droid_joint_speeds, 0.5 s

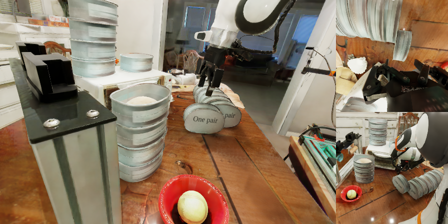R joints -8 2 0 -137 2 147 -40, 520 -72 173, 11 -1 -99, -50 86 -6, 88. Camera 443 549 363, 29 -85 -44, -92 -37 10

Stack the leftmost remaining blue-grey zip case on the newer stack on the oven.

[0.00, 0.02, 0.00, 0.00, -0.01, -0.10, 0.12, 0.00]
